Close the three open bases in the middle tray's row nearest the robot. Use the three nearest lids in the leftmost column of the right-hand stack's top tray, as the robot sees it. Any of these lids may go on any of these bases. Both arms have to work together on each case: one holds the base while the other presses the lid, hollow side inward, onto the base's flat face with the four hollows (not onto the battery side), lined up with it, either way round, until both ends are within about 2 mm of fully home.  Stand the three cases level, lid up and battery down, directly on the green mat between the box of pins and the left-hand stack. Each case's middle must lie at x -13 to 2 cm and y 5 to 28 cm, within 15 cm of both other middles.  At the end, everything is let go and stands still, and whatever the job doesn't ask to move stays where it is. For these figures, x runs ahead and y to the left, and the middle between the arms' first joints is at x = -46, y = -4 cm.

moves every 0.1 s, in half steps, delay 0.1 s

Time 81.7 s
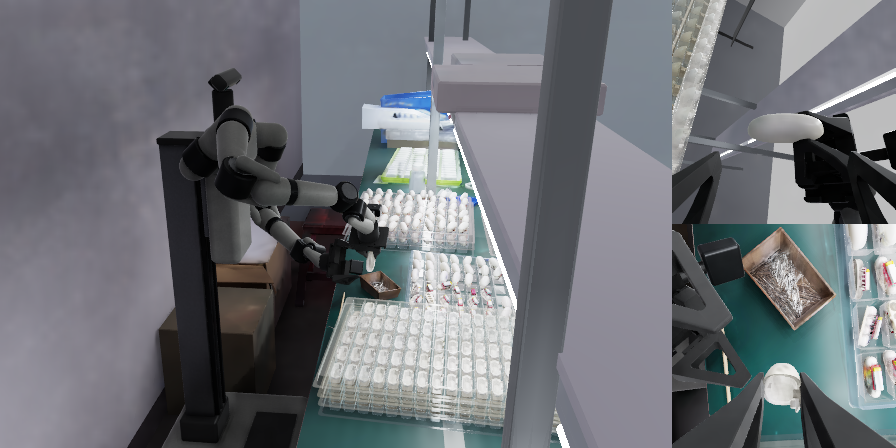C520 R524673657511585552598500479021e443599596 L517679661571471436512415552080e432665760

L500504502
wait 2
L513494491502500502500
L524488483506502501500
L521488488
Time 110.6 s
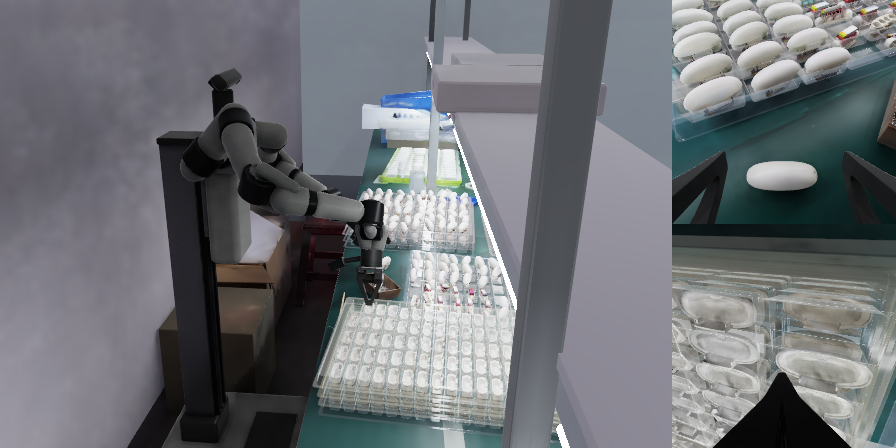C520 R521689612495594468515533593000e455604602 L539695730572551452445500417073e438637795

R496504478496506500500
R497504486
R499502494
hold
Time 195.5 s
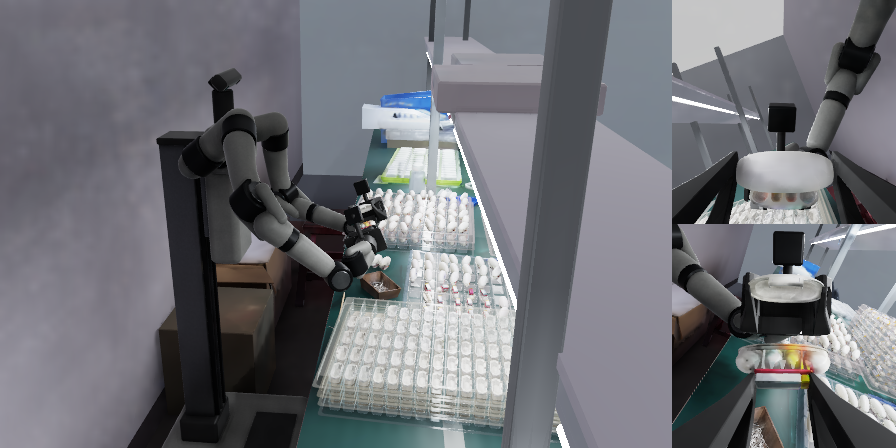C520 R521655663505497600593463494032e450615602 L518644677473452416407536510058e454659760

R501492508506502503500 L501504488
R499492510506500503500 L501504486
R501494506 L501502492e509492505
R498498504 L502502496e507492507
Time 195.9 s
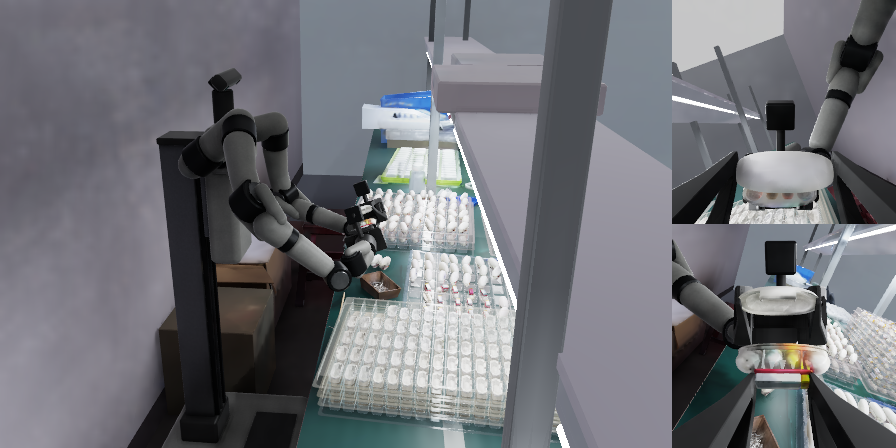C520 R521654664506493600593465492032e450615602 L517644675473452416407536510058e454659758

R498498504 L504502502
R498498504 L506504503
R498498504 L506502503
R500498504 L504502504
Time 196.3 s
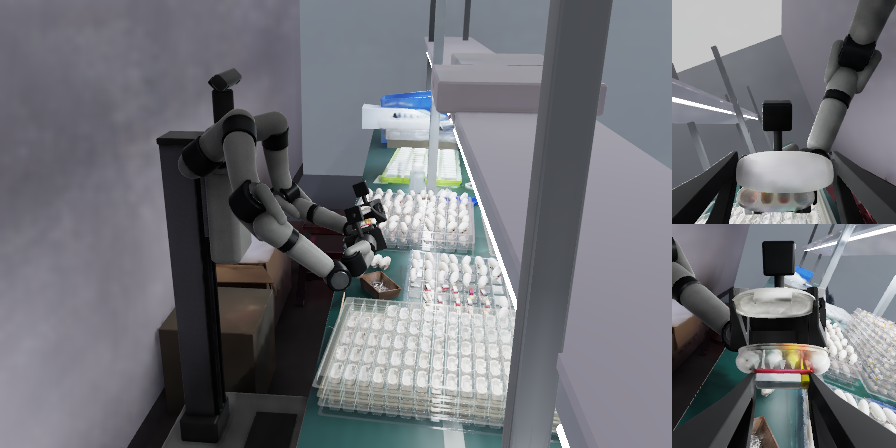C520 R521654664506493600593465491032e450615602 L517644674472453416407536510058e455658759

hold
hold
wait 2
L504508496502498502500
L507514491504496504500
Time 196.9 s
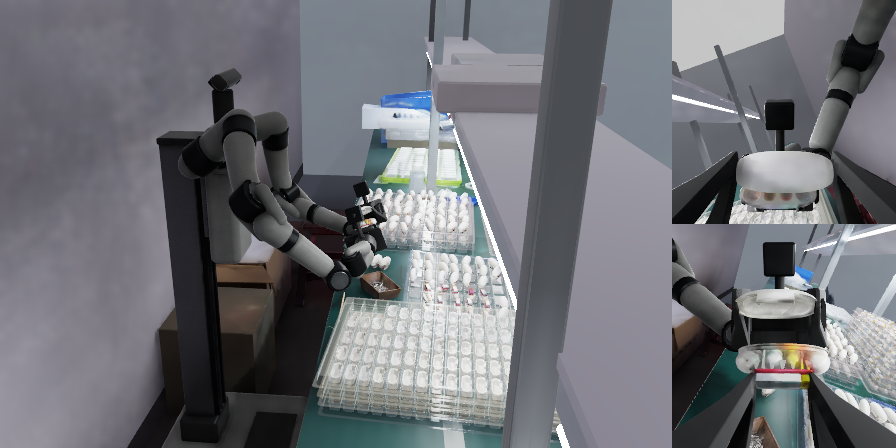C520 R521654664507493600593466491032e450615602 L517644675474452416407535509058e455658759

L505512491
L503510490
L503512488504500500500
L501510488
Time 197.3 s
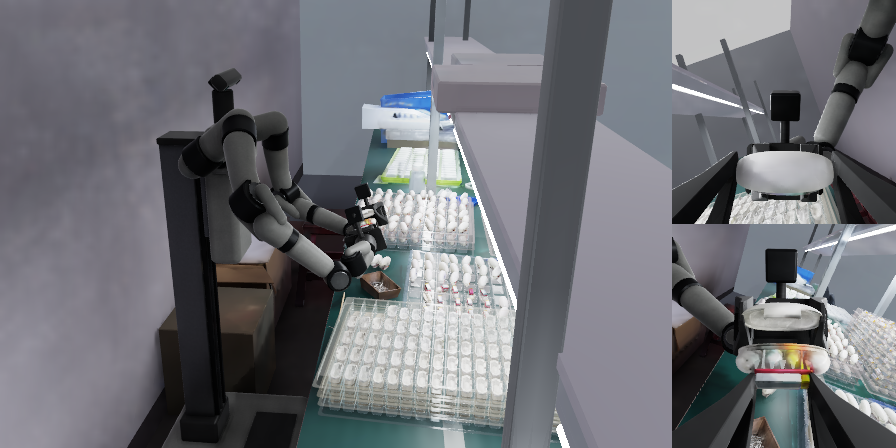C520 R521654664506493600594466492032e450615602 L519647674477454414406533508058e456658758

L501502492
L499502490
L499502488
L499504486
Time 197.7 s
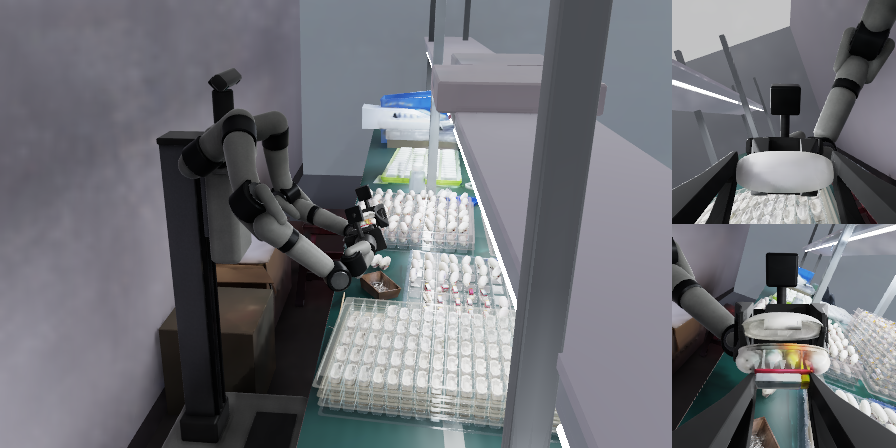C520 R521654664506493600594466492032e450615602 L519648673477454414406533508058e456659757

L499504486
L497502488e508494499
L495500492e508494503
L498498496
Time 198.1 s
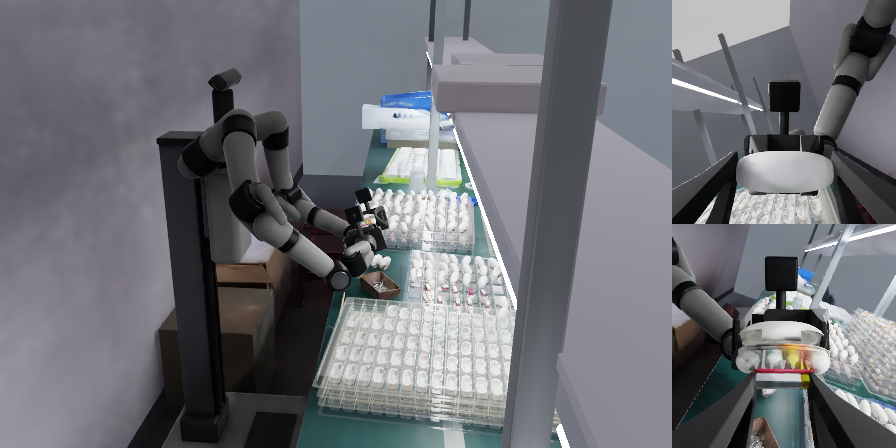C520 R521654664506493600594466492032e450615602 L519649670476454414406533509058e457658756

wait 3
L500500498
L499502494502500500500
L499502492
L499502490
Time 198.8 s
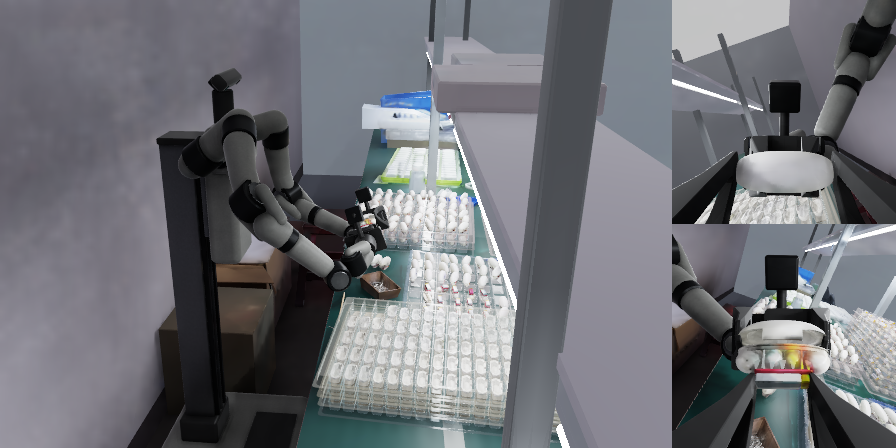C520 R521654664506493600594466492032e450615602 L520649670477455414406533508058e458658756

L497504490
L497502488
L497502488
L497502486
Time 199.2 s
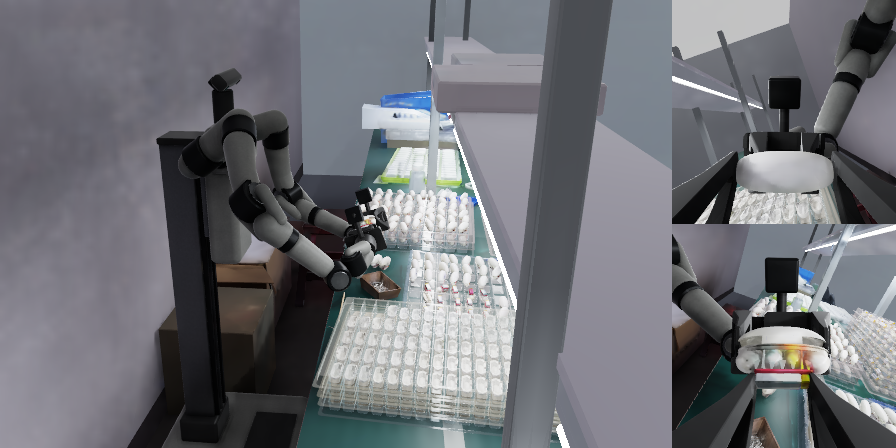C520 R521654664506493600594466492032e450615602 L520650669477455414406533508058e458658756

L496504484
L496506482
L497508486
L497508486
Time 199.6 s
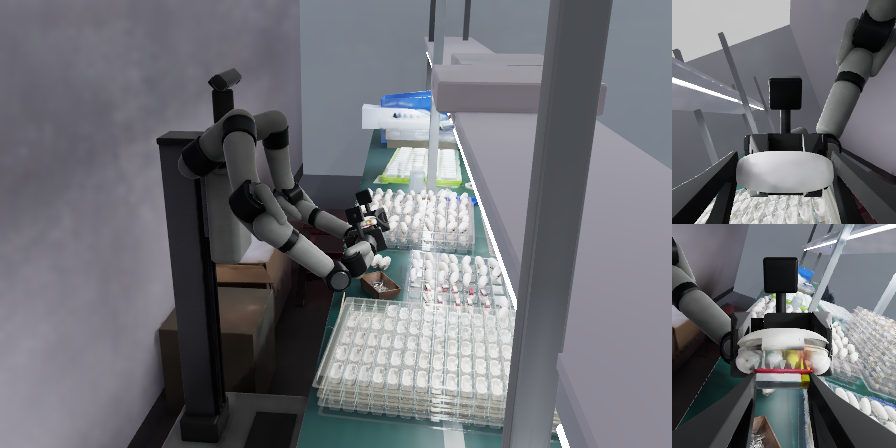C520 R521655663507493600594466491032e449615602 L520650668477454414406534507058e458658754

R496498504 L496508484
R496498504 L494510484
R496498504 L495510486
R497498506 L497510486
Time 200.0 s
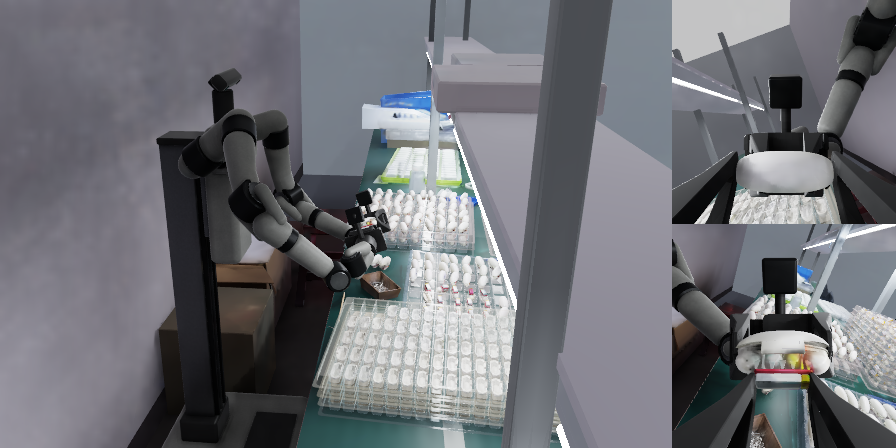C520 R521655663507493599594467491032e449615602 L520650666477454414406534507058e459658753

R499498506 L497510486
R497496508 L495510488
R497496510 L495508490
R497496510 L495508490
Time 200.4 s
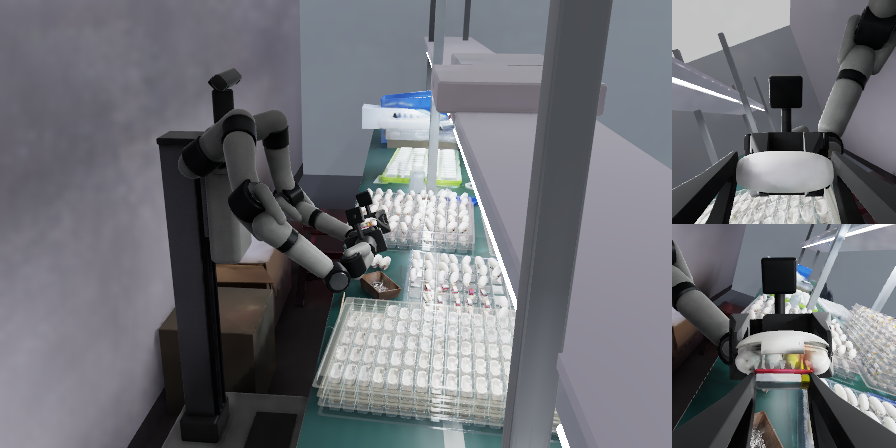C520 R521655662508494599594467490032e449615602 L520650666477454414406534507058e459659752

R497496510 L495508490
R497496510 L495508490
R497494510 L495508490
R497494510 L495508490
R497494510 L495508490
R497496510 L495508490
R497496510 L495508490
R497496510 L495508490
R497494510 L495508490
R497494510502498500514 L494506497
R497496510502498500513 L494502503
R497498508502498500508 L496500504
R495500507 L498500504
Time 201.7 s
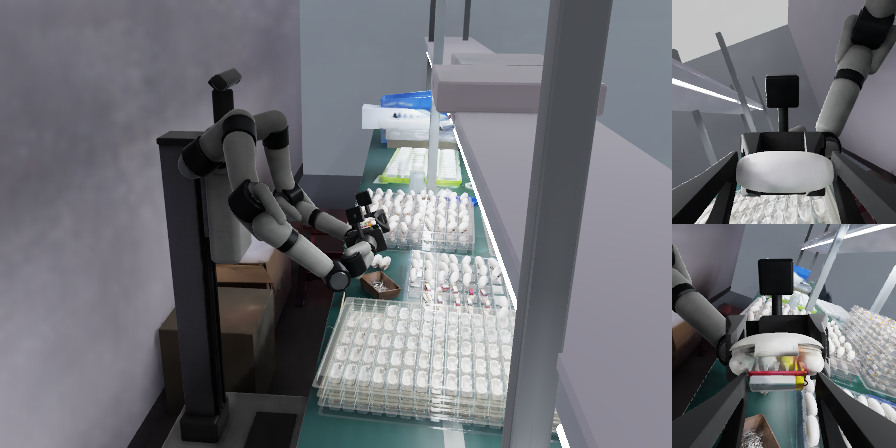C520 R522654663508493599594467490042e449615602 L519650666476455414407535508058e459658753

R496500496
R496502484
R497504466 L501502506505498506500
R497506450 L503502514507494507500
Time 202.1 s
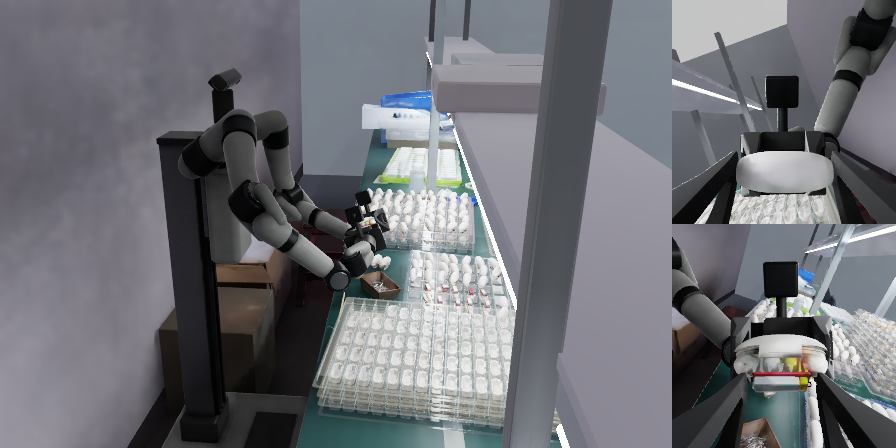C520 R520654663504492600594466494043e448615602 L519650667477455414406533508058e457658756

R491502435 L504504542511484509500
R485494427498506500500 L504506562518478514500
R476490422498508500500 L501518572522476518500
R472482424498506500500 L503526572524476518500
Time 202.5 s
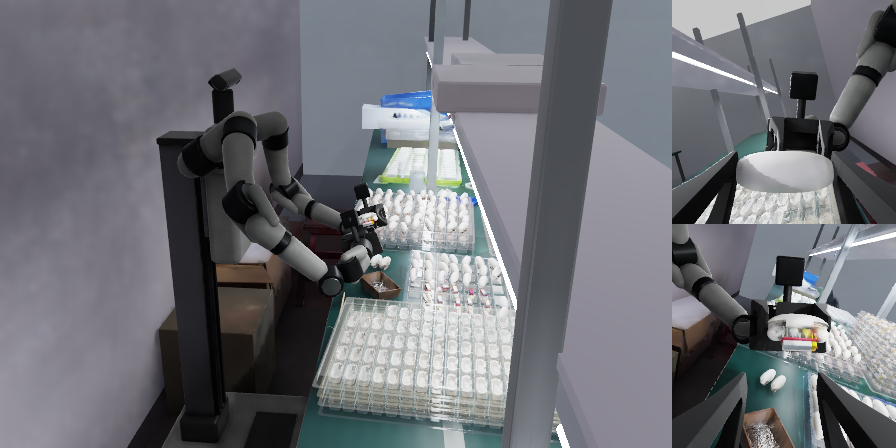C520 R516653654504492600594466494043e445614600 L521649676491461408403525499058e454656766

R485492447498506502500 L496520541515486511500
R491494455498506502500 L496530539513486511500
R488490459 L499538546516480517500
R492494463498506500500 L496534537513486513500
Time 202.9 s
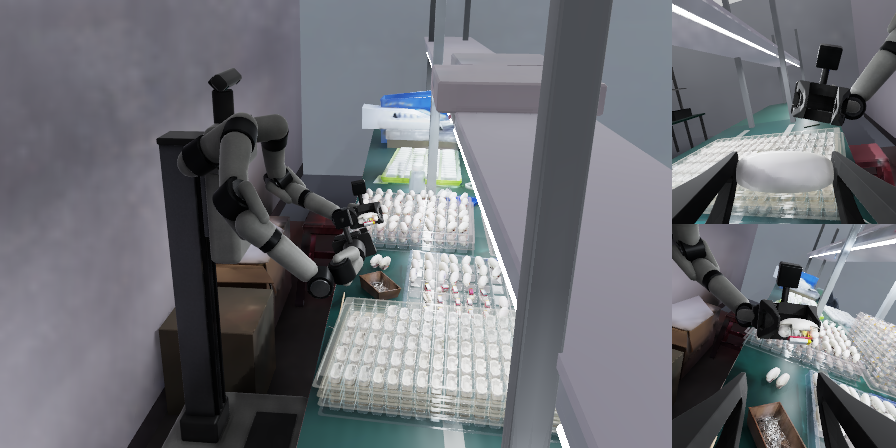C520 R512650646504491600594466494043e441611597 L522654686508471405402516487058e447650779

R501498474498508500500 L493536535513486511500
R507498485 L498538544516478515500
R507500485 L498534536515486511500
R507500485e487508493 L493536535515486513500
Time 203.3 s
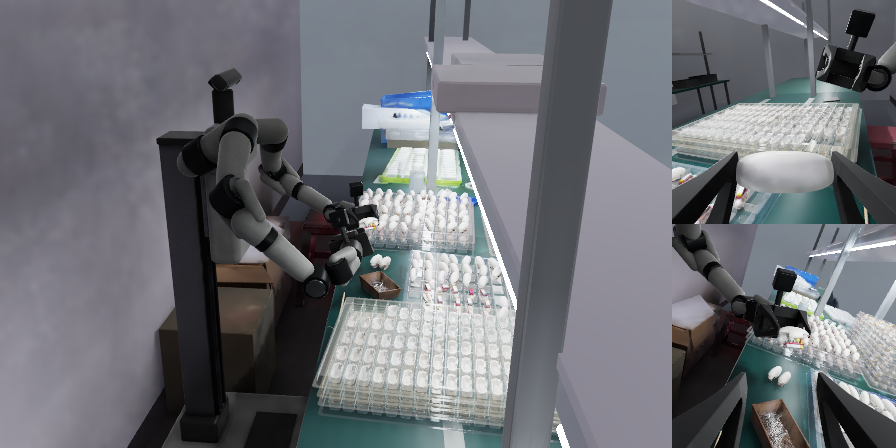C520 R510650644504492600594466494043e439610596 L523661694523483404403509475058e442644788

R507500485e487508493 L496536545516480515500
R501506490 L495532535513486511500
R499506494 L496536537513486513500
R504500496 L498538544516480517500
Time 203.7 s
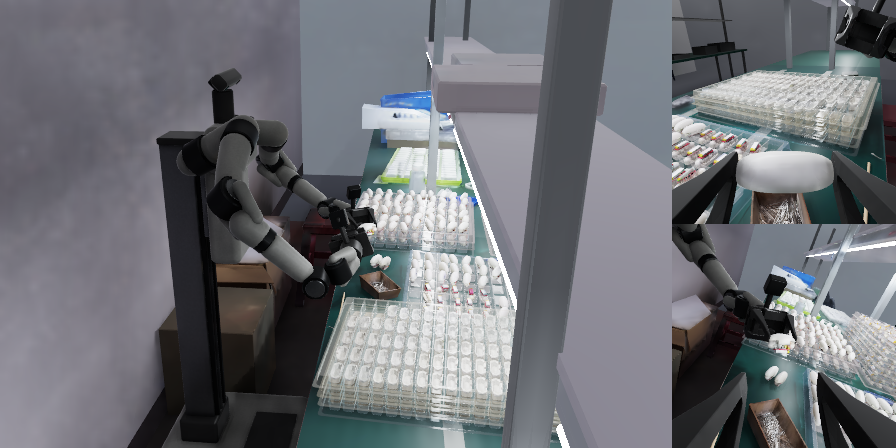C520 R511649643506492599594466492043e438611595 L523668703536496407407504464058e439637794

R504500496 L495532535513486513500
R504498498 L493532535511486513500
L498536544514480515500
L497532534513486511500
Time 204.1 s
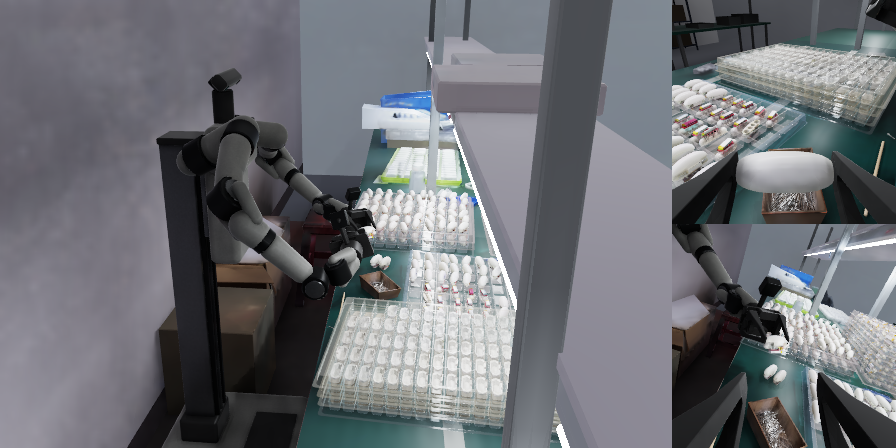C520 R511650642507492599594466491043e438611595 L524675712549510413413499451058e438630798

L495532535513486511500
L496536545516480515500
L495530535511486513500
Re492508497 L493530533511486513500
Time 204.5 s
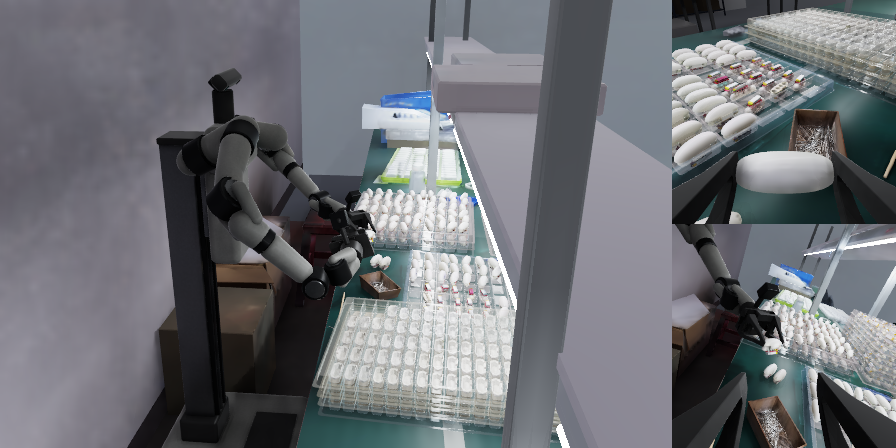C520 R511650642507492599594466491043e438611595 L524682721557522421419499441058e438624801

Re489510495 L496538543516478517500
R496502502 L493534531511486513500
R496506502 L495534529511486513500
L496544541516478517500
